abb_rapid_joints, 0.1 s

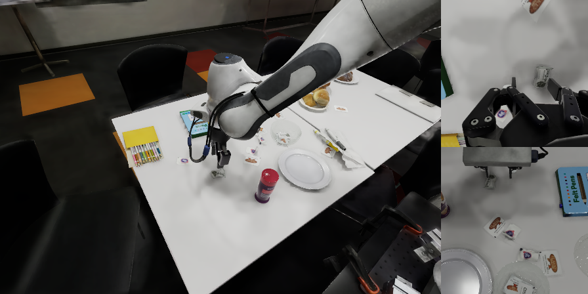R joints 11 47 9 -96 -8 142 -51, 633 222 45, 0 1 -100, -96 30 1, 61. Camera 256 527 601, 54 -45 -71, -58 -81 7
MoveAbsJ [11.1,47.1,8.6,-95.7,-8.3,142.0,-50.6], vmax, fine, tool0;
g_MoveTo 60.9;

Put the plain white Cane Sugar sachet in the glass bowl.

MoveAbsJ [13.3,44.6,7.9,-100.8,-8.1,144.2,-44.7], vmax, fine, tool0;
g_MoveTo 60.5;
